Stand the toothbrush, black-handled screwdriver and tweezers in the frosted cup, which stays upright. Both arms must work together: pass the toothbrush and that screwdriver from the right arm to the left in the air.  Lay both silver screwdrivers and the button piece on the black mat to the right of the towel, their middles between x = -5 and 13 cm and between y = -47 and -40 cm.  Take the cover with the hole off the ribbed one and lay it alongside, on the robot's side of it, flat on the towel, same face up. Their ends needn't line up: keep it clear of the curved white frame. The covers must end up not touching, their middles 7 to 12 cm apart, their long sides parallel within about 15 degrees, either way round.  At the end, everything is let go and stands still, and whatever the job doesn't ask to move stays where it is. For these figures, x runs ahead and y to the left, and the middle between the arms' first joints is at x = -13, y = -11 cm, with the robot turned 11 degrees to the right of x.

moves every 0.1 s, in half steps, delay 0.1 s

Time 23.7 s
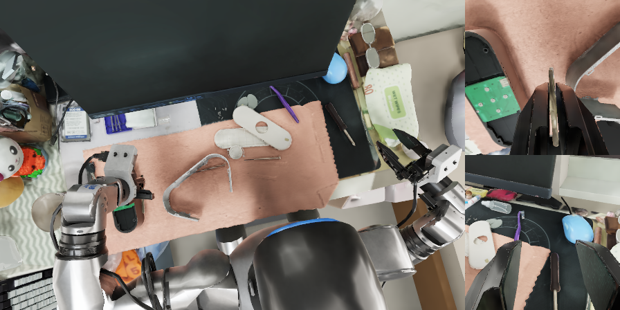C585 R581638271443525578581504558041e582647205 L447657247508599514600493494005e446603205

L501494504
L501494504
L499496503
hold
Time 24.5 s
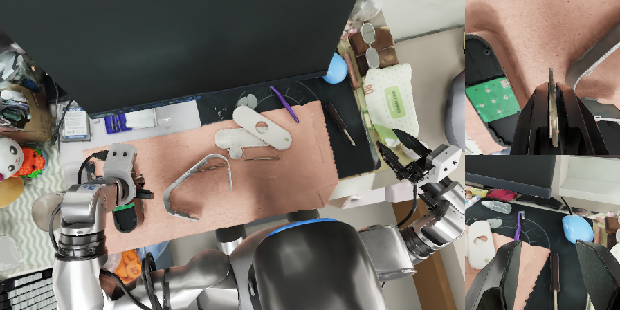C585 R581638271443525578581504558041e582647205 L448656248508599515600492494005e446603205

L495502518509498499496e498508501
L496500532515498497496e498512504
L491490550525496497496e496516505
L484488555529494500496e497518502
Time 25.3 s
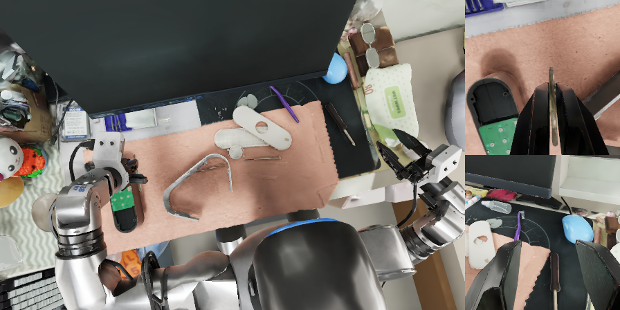C585 R581638271443525578581504558041e582647205 L442655262509591541600490501005e445610205

L440466546543478499496e500530486
L428458537546474503496e499528481
L415458522544470504496e503528476
L404456505542468508496e504526471
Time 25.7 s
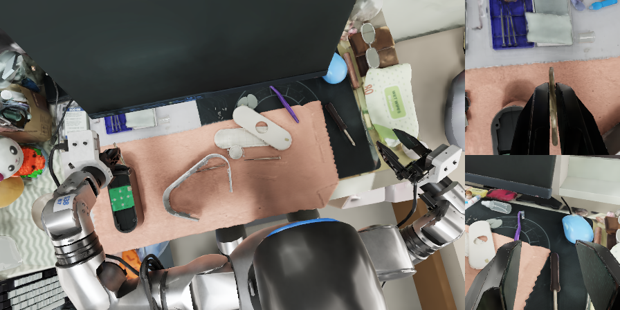C585 R581638271443525578581504558041e582647205 L430652266501580560598488515004e446615202

L396452489540466512496e506524469
L391454468535464515496e508520465
L390456450530464516496e508516463
L392456436527464518496e510512462
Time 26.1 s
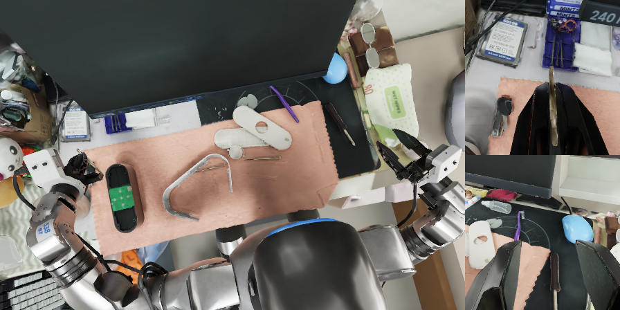C585 R581638271443525578581504558041e582647205 L411647260481567572593489535004e447619195

L399456424524464520496e512510460
L410456419519466521496e511506463
L420456419515470521496e512502468
L433460424511474519496e510500472
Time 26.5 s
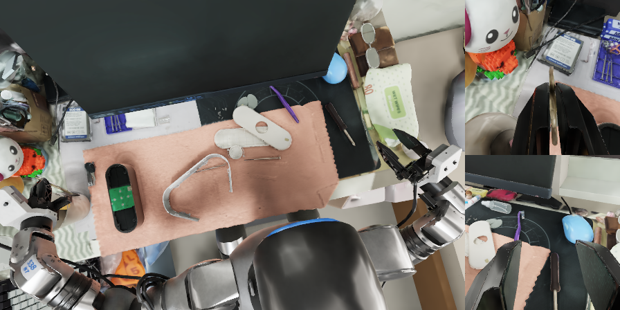C585 R581638271443525578581504558041e582647205 L394642245458556572584493554004e449621189

L449466433507478517496e509498477
L465472449505484514496e506498481
L480480468501492509496e504498488
L491488487e501498494
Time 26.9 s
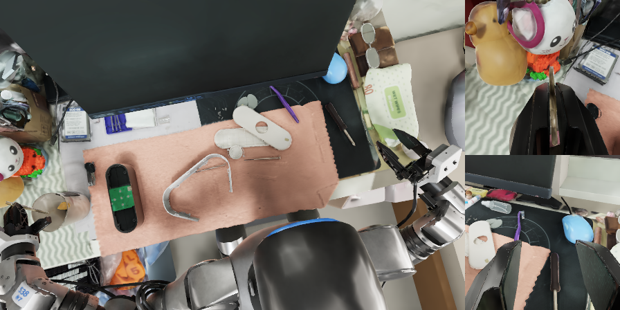C585 R581638271443525578581504558041e582647205 L387638236447550568578497563004e450621186

L498496494
hold
hold
hold
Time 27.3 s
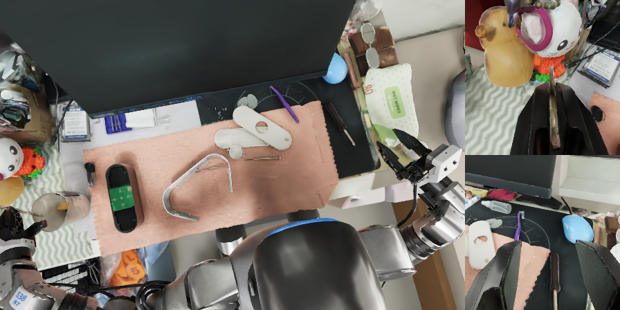C585 R581638271443525578581504558041e582647205 L386637234446549568577497564004e450620185

hold
L502500503
hold
hold
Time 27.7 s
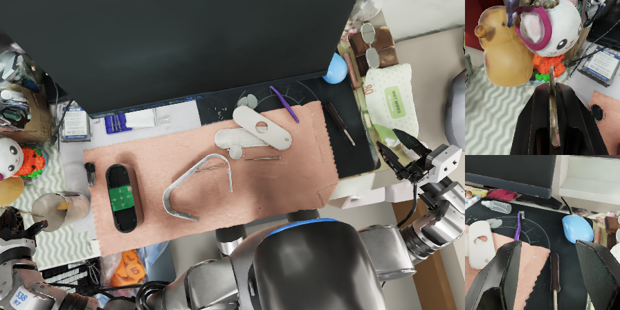C585 R581638271443525578581504558041e582647205 L387637235446550568578498563004e450621185

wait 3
L496510498500498500496e502506499
L488536494503496501496e503518501
L482572488e507536503
L482604488e510546508
L492616496e511548512
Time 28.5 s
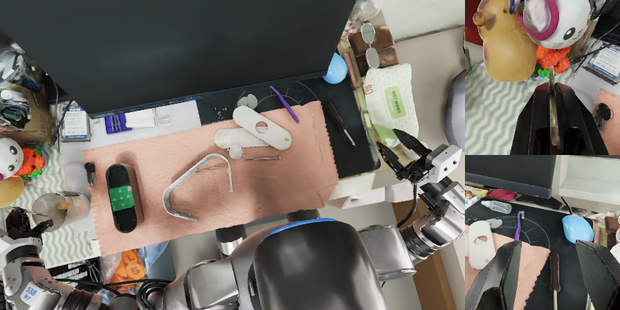C585 R581638271443525578581504558041e582647205 L385645233445549568576497564004e451624185

L504608502496504501496e510544515
L509576506496504501496e508530512
L505538504e505514507
L501514502
